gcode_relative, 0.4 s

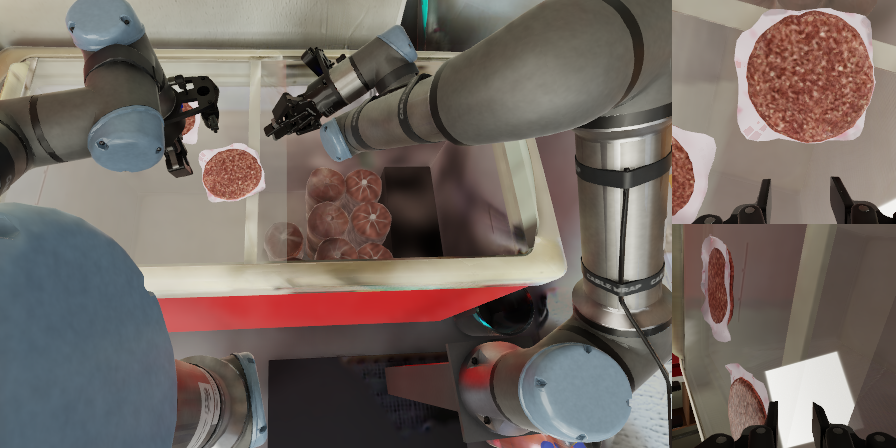R 540 75 4, -22 81 -54, 14 -52 -84, 26. L 446 242 61, -1 0 -100, -97 -24 1, 45. Camera 56 41 722, 35 -10 -93, -10 -99 7

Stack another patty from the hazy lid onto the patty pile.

T2 G91 G1 X-0.4 Y-0.6 Z-0.4 A-0.1 B0.2 C-0.5 S43.8
